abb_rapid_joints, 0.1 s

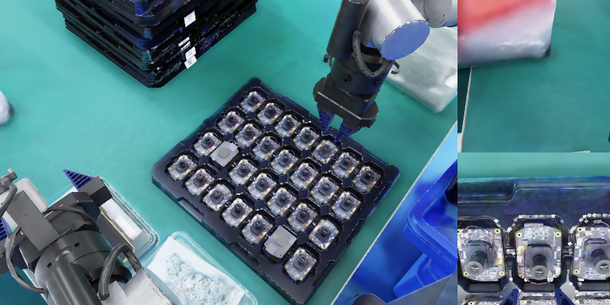R joints -34 -63 38 -119 -64 88 54, 287 -235 71, 0 0 -100, -100 1 0, 26. L joints -9 8 7 -113 18 41 99, 538 233 193, 95 -12 -28, -13 -99 -1, 103. Camera 170 218 701, 34 -39 -86, -76 -66 0
T_ROB_R: MoveAbsJ [-34.0,-62.6,37.8,-119.4,-63.9,87.6,54.0], vmax, fine, tool0;
T_ROB_R: g_MoveTo 25.6;
T_ROB_L: MoveAbsJ [-9.2,8.4,6.7,-113.3,17.5,41.5,99.2], vmax, fine, tool0;
T_ROB_L: g_MoveTo 103.4;

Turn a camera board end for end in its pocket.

T_ROB_R: MoveAbsJ [-33.9,-61.9,38.3,-119.1,-63.1,87.2,54.1], vmax, fine, tool0;
T_ROB_R: g_MoveTo 26.6;
